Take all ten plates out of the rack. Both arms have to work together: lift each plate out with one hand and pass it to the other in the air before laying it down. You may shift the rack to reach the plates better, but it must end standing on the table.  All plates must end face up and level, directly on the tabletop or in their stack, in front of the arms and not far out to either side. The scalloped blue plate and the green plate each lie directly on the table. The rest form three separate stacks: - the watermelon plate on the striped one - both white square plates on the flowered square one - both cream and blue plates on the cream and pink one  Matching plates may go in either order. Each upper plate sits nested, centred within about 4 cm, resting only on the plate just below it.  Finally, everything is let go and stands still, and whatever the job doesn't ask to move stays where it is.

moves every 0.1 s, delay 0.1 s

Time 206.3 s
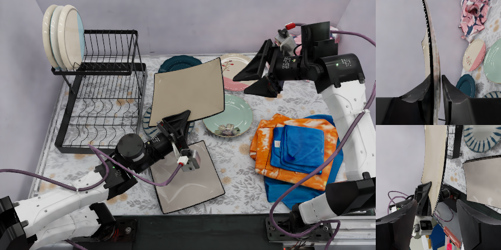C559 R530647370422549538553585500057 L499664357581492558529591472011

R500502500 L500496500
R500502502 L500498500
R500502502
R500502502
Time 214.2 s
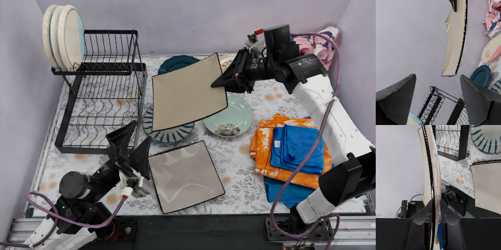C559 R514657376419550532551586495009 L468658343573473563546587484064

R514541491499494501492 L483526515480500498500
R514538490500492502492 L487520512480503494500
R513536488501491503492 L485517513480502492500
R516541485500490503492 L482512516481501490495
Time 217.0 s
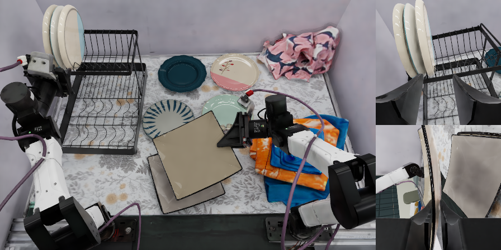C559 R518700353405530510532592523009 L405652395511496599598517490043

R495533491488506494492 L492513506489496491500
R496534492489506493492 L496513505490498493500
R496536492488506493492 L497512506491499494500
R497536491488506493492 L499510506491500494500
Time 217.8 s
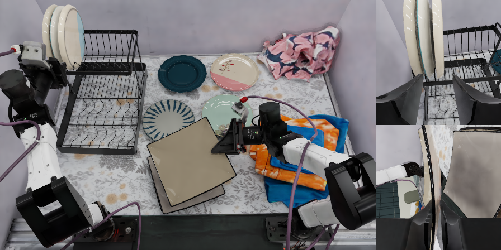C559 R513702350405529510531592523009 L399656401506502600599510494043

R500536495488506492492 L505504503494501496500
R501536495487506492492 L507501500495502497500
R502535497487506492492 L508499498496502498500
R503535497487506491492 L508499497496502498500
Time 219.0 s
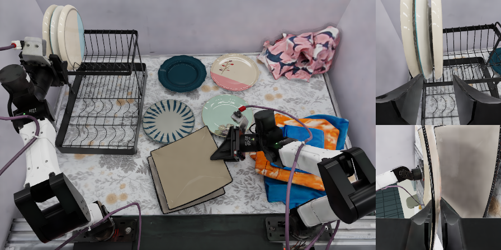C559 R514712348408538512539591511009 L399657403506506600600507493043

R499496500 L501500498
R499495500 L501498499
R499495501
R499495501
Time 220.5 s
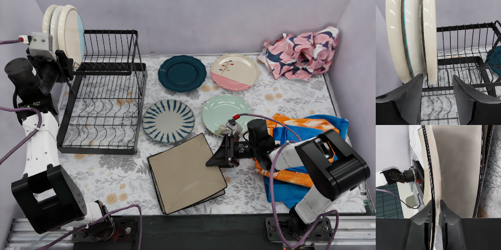C559 R510724348408537512538592511009 L402659409507509599600506492043

R504522503504504499492 L498497520
R506523502503503499492 L498499520
R507525501503503499492 L498500520
R508527500503503498492 L497500520
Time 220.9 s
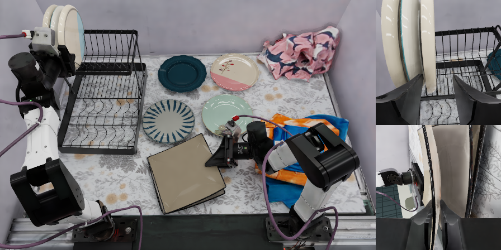C559 R509727349407534512536593512009 L402658413507509599600505493043

R509527498502504496492 L498499520
R510525497502504494504 L498498518503499501500
R510522496502505492500 L498498516
R509520496503505487514 L496498512
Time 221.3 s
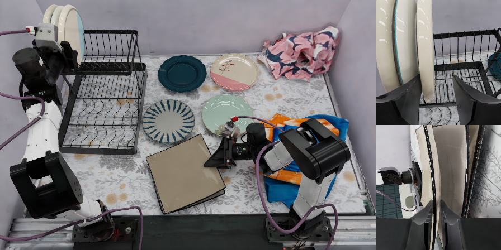C559 R509728349406532512533593514009 L403659417507509599600505493043

R508519496504505482510 L495497510
R508517497506506477517 L493496508502499501484
R507516499507506475507 L491497507502499500484
R507519500507506473511 L490498506502499500476
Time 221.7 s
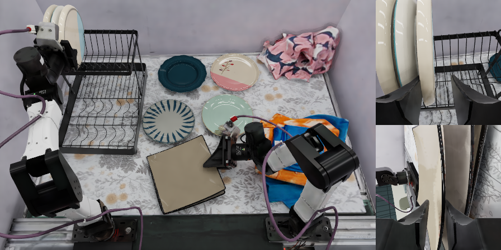C559 R508727348409538514540590518024 L403659418506508600600506494033

R509524499506506471506 L493498505502500500486
R513527499505506470510 L495498504501501500484
R516527499506505470506 L499498504501502500492
R521527501505505473505 L499495503501504499485
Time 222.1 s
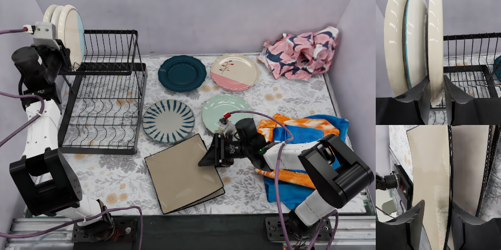C559 R506725348416551517554581523036 L400659418503508600600506496016

R526527502505505476500 L498492503501505498485
R530526503504505479500 L499485503501507495485
R532524505504504482500 L501478504501510494490
R532520508505504484500 L502470503502510494490
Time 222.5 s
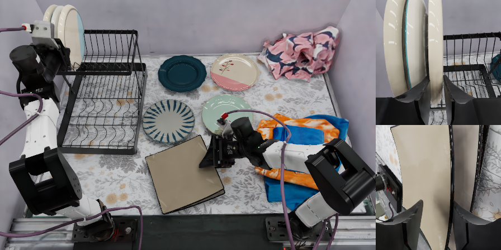C559 R508727348423561518564574523039 L400658418506510599600503494015

R531518509505503486500 L503463503503510495490
R531515510505503487500 L504456501505509496490
R529514509504503489500 L506450501507509497490
R528511507504502490500 L507445500509508498490
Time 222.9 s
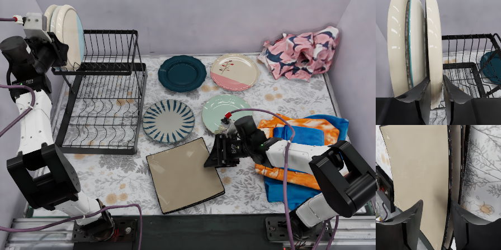C559 R512728349426564520567570524039 L400655419512515598599495488014

R527510505503502491500 L509440500511508500490
R529500505503501491500 L510434499513507501490
R532493504502501490500 L510429499515506502490
R537489502499501489500 L510427498516505503490
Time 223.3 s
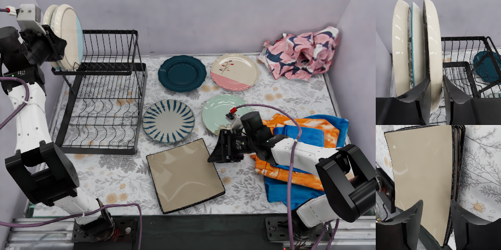C559 R515723353425562523566570526039 L401650419516518597599490486014

R539488498497501488500 L510426498517504504490
R535500493495501487500 L507435499517503505490
R531512488494500486500 L504442501517502505490
R526522486493500486500 L505443501517503506490
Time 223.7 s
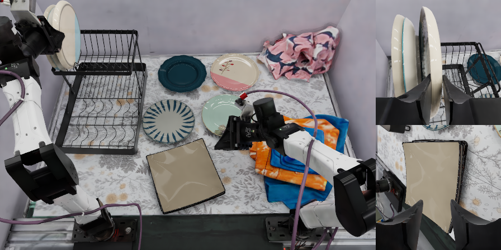C559 R520710357424559527565570529039 L402644418517518597598487485013

R525525488493501486500 L505442500518503506490
R523523491494501488500 L505442500518503506490
R521522493496502488500 L506443499519503507490
R519523493496502489500 L506443499519503507490
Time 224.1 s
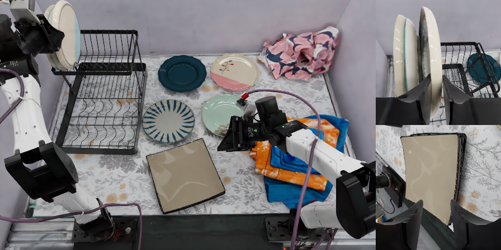C559 R522710355425562524566570527039 L402643419517519597598486485013

R518524493497502489500 L506443499519503507490
R518524494497502489500 L506443499519503507490
R518524494497502489500 L506444499519503507490
R517523495497502489500 L505448500519503507490
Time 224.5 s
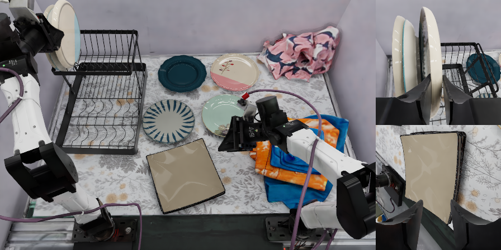C559 R523710355425562523567569528039 L402642419518519597598486485013

R514521496497502491500 L504451501519502507490
R511518497498502493500 L503456501517502507490
R507514497498502495500 L502459501517501507490
R504510498498501497500 L502459501517501507490
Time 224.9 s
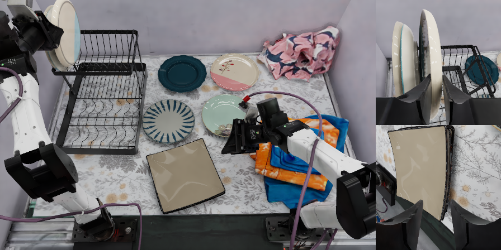C559 R526713354430567523571565526039 L403640418519517597598487484013

R501504500 L501461501516501506490
L498475500511499506490
L492499503503497503490
L487521509496496500490
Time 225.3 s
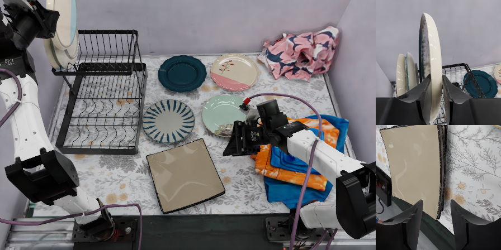C559 R527715353432569523573563525039 L407622416523498597597497477013

R498499501 L486534513491496498490
R498498501 L486536513490496498490
R498498501 L488536513490496498490
R498497501 L489533511491496498490
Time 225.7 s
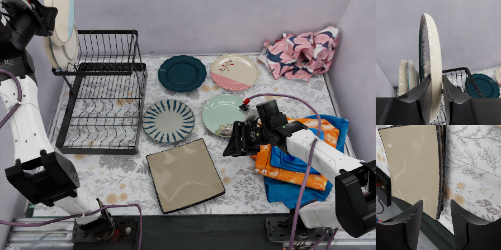C559 R527716353432570523573563525039 L407621417523496597597498477013

R498497501 L491526507492497498490
R498497501 L494513502496498499490
R498497501 L497500499
R498497501 L498492497503499502490
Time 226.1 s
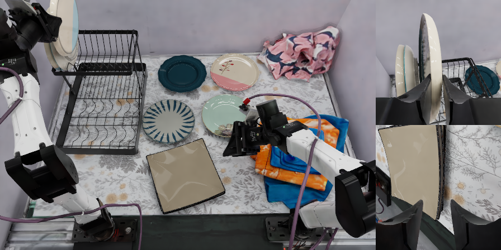C559 R527716353432570523573563525039 L405631420522506597597493479013

R498498501 L498490497503499502490
R498498501 L498490497503499502490
R498497501 L498490497503499502490
R500489504500502502500 L512489493502500502490
R501481507500503503500 L525488490500500501490
R502476509500504503505 L538489483501502503490
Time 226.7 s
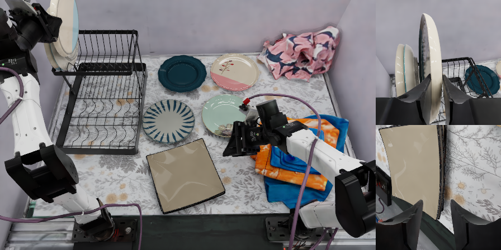C559 R527715354432569523573564525039 L405631420521506598598493479013

R503474508499505503505 L548490476503504504490
R504476504498505503500 L555492470504507504490
R504482500497504502500 L545492476504507502490
R504478501497505503500 L545491478506509503490
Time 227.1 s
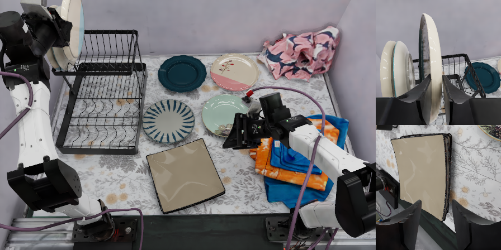C559 R527709357430567526572566523043 L415632415519507598598499481013

R504472503497505504500 L544493479508509505490
R505467505498506504500 L546497477509509506490
R505466505498506504506 L552495474510511506490
R505468503498506504506 L554489473512512507490
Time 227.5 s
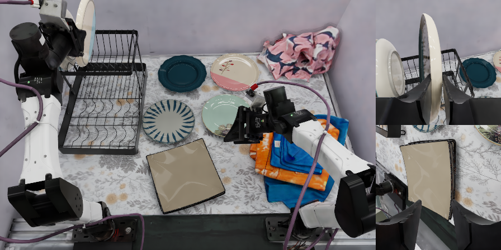C559 R528703360430565528571568519044 L425635409523507597597505477013

R505471501497506504505 L552485473514511507490
R505471502497506504500 L551484473514511507490
R505470503497506504500 L550486474514510507490
R505468503497506504500 L549489475514510507490
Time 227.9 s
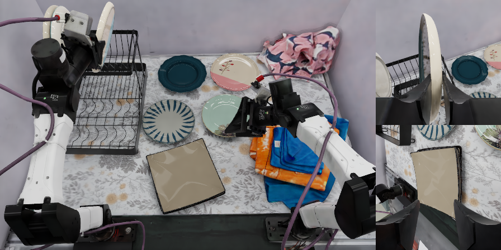C559 R529695363429563532569571515048 L439636401530502595594515470013

R505475501497505503500 L538489481512508505490
R505477500496505503505 L538491481511508505490
R505478500496505503505 L538490480512508506490
R505475502496505504500 L542491478513508506490
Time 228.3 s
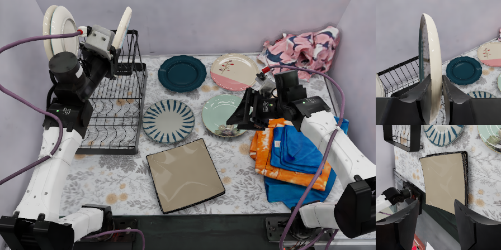C559 R529687365428560534567573512051 L450637395536498593591524466013

R505470505497506504500 L547495474514511508490
R505467506496507505500 L546497474515512508490
R505473505495506504500 L535495479515510507490
R504474505494506504507 L532500480516510508490
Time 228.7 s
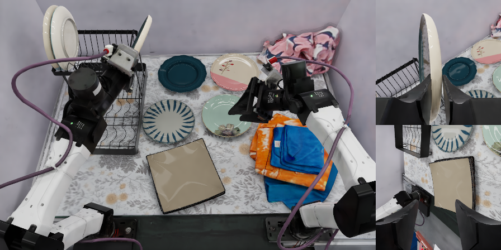C559 R530677368427557539564576509053 L463641388544495590585535460013

R502475505494506504507 L532504480518511510490
R501482503494505503505 L527500483516510508490
R499478504495506503500 L531502481517513509490
R498476506494506503500 L533501480519514510490
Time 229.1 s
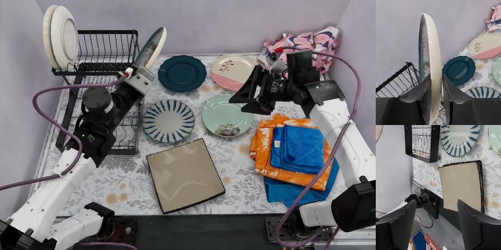C559 R530670371427555541562579505059 L469648384550494586577548458013

R498477507495506503500 L531498480519514508490
R495476508496506503500 L536502476519516509490
R493477507495506503500 L537503475520517510490
R495484505495506502500 L531497478518515507490
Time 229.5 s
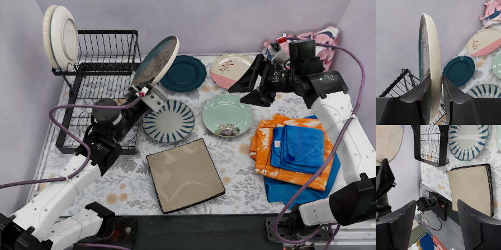C559 R529661374426552543558581502059 L475655380557492581568561458013

R493480507496506501500 L534499476518516508490
R492482507495506501500 L534498476519516508490
R492482508496506500500 L532496477518515507490
R494487506496506500500 L530499478516514507490
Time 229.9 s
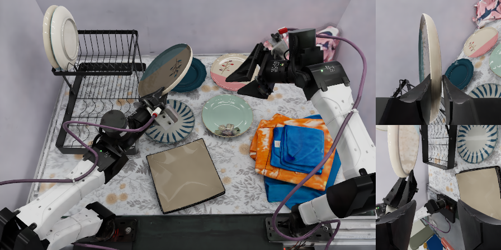C559 R526654377426550545555583499059 L482661375565491575557572460013

R497494503496505499500 L528498481514514506490
R498496502496505499500 L526498482514513505490
R499497502497504499500 L526499484512513504490
R499498502497504499500 L525500485510512504490
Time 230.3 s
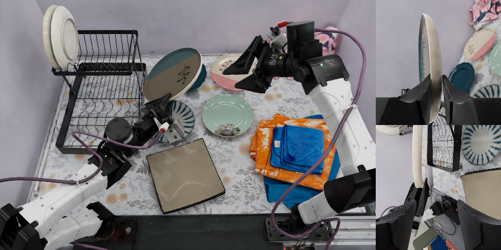C559 R525650379426550546554584496059 L486663372570489570549579463013

R499498501498504499500 L524500486509512504490
R500499501498503498500 L520498487507511502490
R499498501498503498500 L520499487507511502490
R499497502499503498500 L520500487506511502490
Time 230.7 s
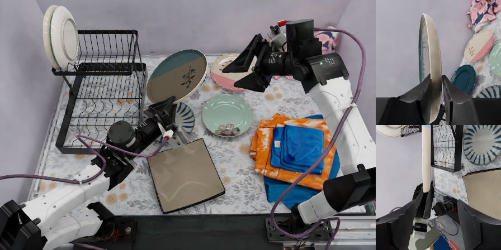C559 R524649379427550546554584495059 L488665371573489567544583466013

R499497502499503499500 L522501487506511502490
R499499501498503499500 L522502487505511502490
R500500501498503498500 L520500488505510501490
R500500500499503498500 L517498489504510501490
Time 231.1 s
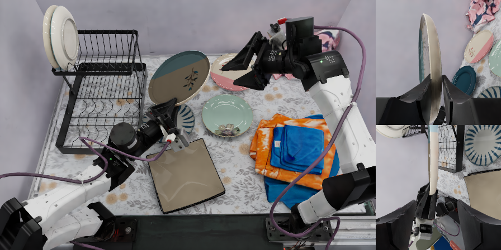C559 R524648380427549547553585494059 L490666370575489566541585467013

R501501500499503498500 L516496490504509500490
R501502499499503498500 L515496490504509499490
R501502499499503498500 L515496490503509499490
L514496491503508499490
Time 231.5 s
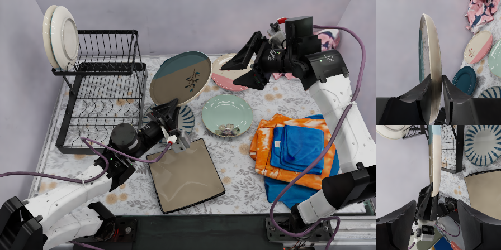C559 R524648380427550547554584493059 L491666369576489564540586468013

L511497492502507500490
R501499499 L506498495502504500490
R501498499 L502499498
R501497499
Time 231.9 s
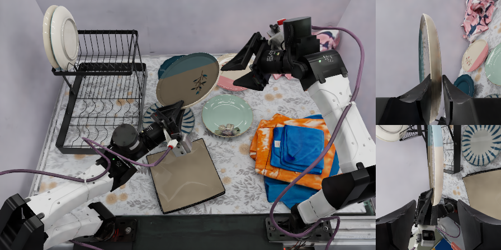C559 R524649380429552548555583491059 L494665367580487558538586467013

R500497498 L498501502
R500496498 L498502502
R500497499 L498502502
R500497499 L498502502
R500497499 L499502501
R500497499 L499501501
R500497499
R500497499
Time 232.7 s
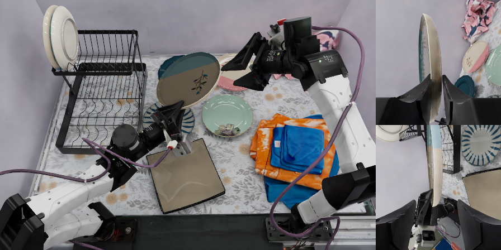C559 R524649380429552548555583491059 L494665367580486558538586467013

hold
hold
hold
hold
